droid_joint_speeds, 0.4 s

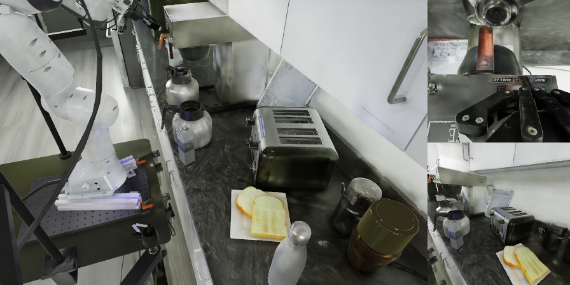R joints 50 -21 15 -134 -50 125 92, 338 410 356, 76 -3 -64, 4 100 0, 0. Camera 178 -796 737, 23 72 -65, 95 -31 0

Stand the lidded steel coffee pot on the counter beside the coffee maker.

[0.17, -0.25, 0.08, -0.06, 0.18, -0.25, -0.05, 0.42]
